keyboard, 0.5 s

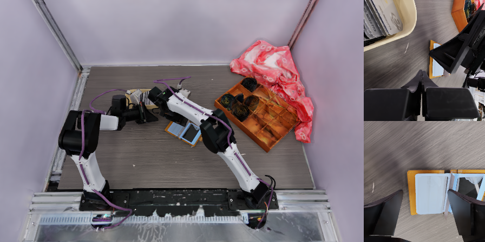R -38 935 532, 28 89 37, 87 -7 -49, 88. L -145 929 538, 80 43 43, 57 -76 -30, 0. Camera 966, -1 87 49, 100 2 0

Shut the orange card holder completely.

R> d1 f6
